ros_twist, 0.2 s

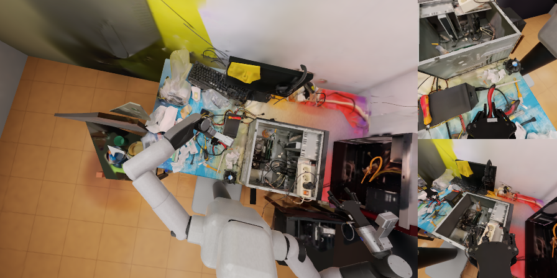R 255 -431 413, 76 30 -58, 36 -93 -1, 70. L 396 120 171, -18 -47 -87, -94 34 1, 15. Camera 308 174 1111, 10 2 -100, 20 -98 0

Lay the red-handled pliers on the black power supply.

right_twist: {linear: {x: 0.000, y: 0.000, z: 0.000}, angular: {x: 0.00, y: 0.00, z: 0.00}}
right_gripper: {position: 0.070}
left_twist: {linear: {x: -0.011, y: -0.014, z: 0.083}, angular: {x: -0.01, y: -0.01, z: 0.00}}
left_gripper: {position: 0.000}
